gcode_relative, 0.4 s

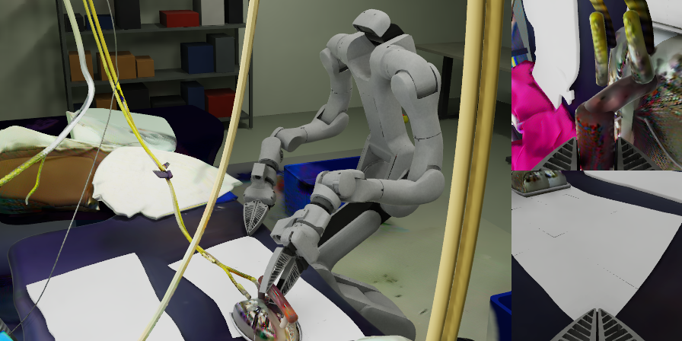R 411 36 15, 50 71 -50, 82 -58 0, 0. L 535 518 100, 71 49 -51, -57 -2 -82, 31. Camera 977 1618 826, -33 -88 -34, -94 35 0

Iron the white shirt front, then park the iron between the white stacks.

T2 G91 G1 X-0.4 Y2.9 Z-3.1 A0.6 B-0.4 C1.2 S0.0
